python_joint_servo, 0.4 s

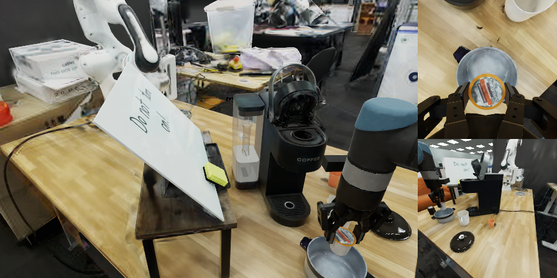R joints -172 -74 133 -149 -90 49, 397 192 132, 0 0 -100, -66 -75 0, 47. Camera 292 643 589, 67 -55 -49, -64 -76 -2
arm.servo_j([-3.003, -1.296, 2.320, -2.595, -1.565, 0.862])
arm.gripper.move(0.047)

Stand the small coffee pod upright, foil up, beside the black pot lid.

arm.servo_j([-3.374, -1.439, 2.565, -2.694, -1.566, 0.492])
